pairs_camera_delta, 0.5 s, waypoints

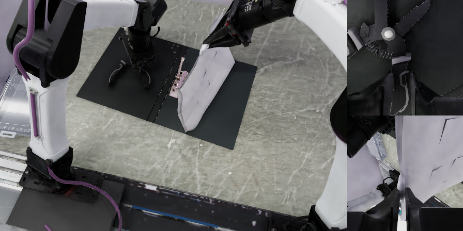R 87 -182 664, -70 10 71, 62 57 53, 9. L -99 -151 854, -15 19 97, 91 -35 21, 21. Camera 712, 0 -47 -88

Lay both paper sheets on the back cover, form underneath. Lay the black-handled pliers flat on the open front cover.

R: rotation rx=+0.4 ry=+0.2 rz=+0.1 grip=-9 | L: position x=-1 y=-4 z=-5 rotation rx=+0.7 ry=+0.1 rz=-0.4 grip=-21
